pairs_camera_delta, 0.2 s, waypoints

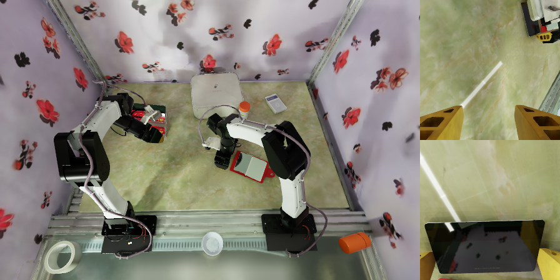R 72 77 923, 1 54 84, 34 -79 51, 85. L -210 -3 834, 65 42 63, 62 17 -76, 41. Camera 851, 0 -50 -86

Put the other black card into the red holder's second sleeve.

R: position x=+21 y=-10 z=-19 rotation rx=+2.4 ry=+0.9 rz=+2.7 grip=-5 | L: position x=+0 y=+0 z=+0 rotation rx=+0.1 ry=-0.1 rz=+0.0 grip=-1
